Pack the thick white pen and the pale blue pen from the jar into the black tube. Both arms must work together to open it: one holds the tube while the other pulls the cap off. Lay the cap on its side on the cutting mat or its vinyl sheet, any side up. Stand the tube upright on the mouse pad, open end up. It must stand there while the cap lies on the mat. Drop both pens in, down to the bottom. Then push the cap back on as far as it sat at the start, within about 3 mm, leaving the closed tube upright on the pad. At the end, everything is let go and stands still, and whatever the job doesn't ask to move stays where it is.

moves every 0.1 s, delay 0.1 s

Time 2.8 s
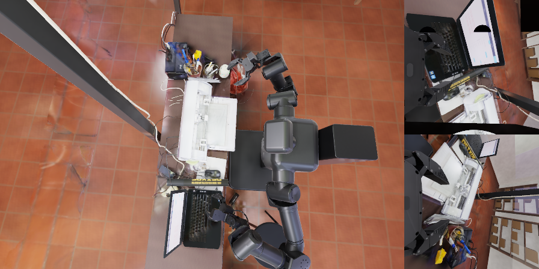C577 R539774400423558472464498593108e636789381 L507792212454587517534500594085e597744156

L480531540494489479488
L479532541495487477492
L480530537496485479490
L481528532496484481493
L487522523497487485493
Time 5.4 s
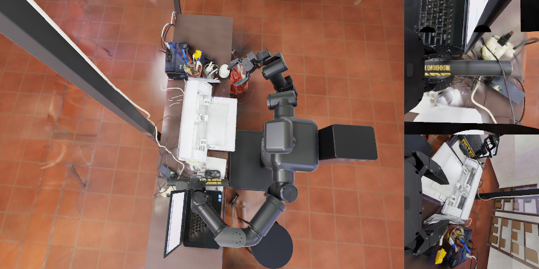C577 R539774400423558472464498593108e635788382 L486835236496600500501500600048e543736177

R498493491500489499500 L523498500
R497488487501482499500 L531495500
R496485482500476498500e499474534 L531492501501501501490
R495483478500474498500e496469539 L521468509505505509490
R497483477500474497500 L511446516508508515490
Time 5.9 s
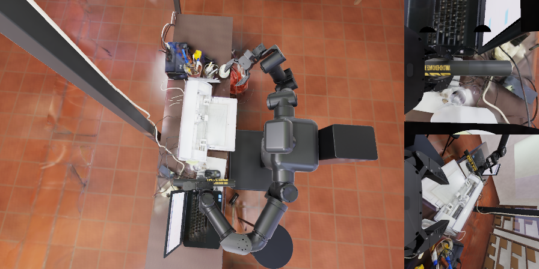C577 R538768391439559447434499575108e632781393 L499831236492600503503498600048e551736169

R495483469498473497500 L503433522510509518490
R493482464497472498500 L501432523510510519490
R492483455496472499500e477473528 L499438525510511520490
R491484449494473500500e474475524 L496444527510511520490
R492486443492476500495 L497451528510510520490
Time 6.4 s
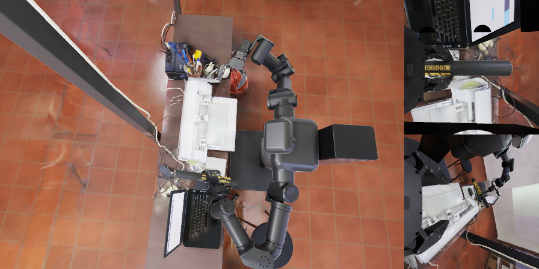C577 R535759369474555421406505534108e621769408 L499801249463590524524484596048e568733160

R491488440491480501495 L496454527509510520490
R491490438490483502490 L499458526509510519490
R492492437490486503492e477492507 L500459524510510519490
R493494437489489503489e481496503 L505464521510510519490
R494498437489491501492 L509467519510509519490
